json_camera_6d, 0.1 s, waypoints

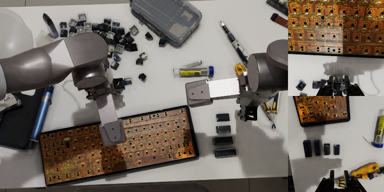R 217 25 1033, -2 27 96, -5 -96 27, 21. L -86 -2 1101, 4 25 97, -97 26 -3, 24. Camera 1084, 0 -26 -97
{"right": {"position": [0.217, 0.025, 1.033], "rotation": [-0.998, 0.048, -0.033, -0.055, -0.961, 0.270], "gripper": 0.021}, "left": {"position": [-0.086, -0.002, 1.101], "rotation": [0.258, 0.933, -0.250, -0.965, 0.260, -0.029], "gripper": 0.024}}

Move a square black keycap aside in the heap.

{"right": {"position": [0.218, 0.025, 1.032], "rotation": [-0.998, 0.048, -0.038, -0.057, -0.962, 0.267], "gripper": 0.021}, "left": {"position": [-0.086, -0.002, 1.102], "rotation": [0.259, 0.933, -0.249, -0.965, 0.260, -0.031], "gripper": 0.011}}
